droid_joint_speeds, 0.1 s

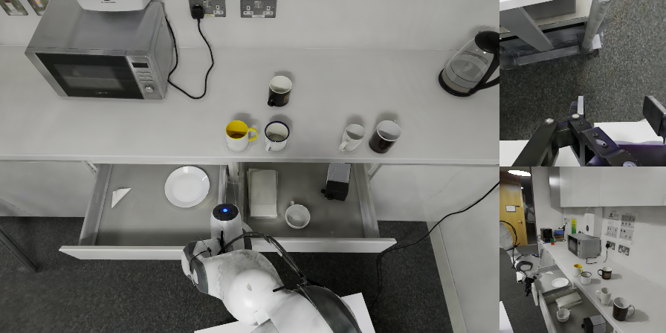R joints 65 6 -43 -152 24 140 13, 325 150 -67, -28 10 -96, 22 98 4, 63. Camera 134 113 1073, 44 -10 -89, -21 -98 0

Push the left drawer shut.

[-0.01, -0.01, 0.00, 0.01, -0.05, -0.02, 0.05, 0.29]
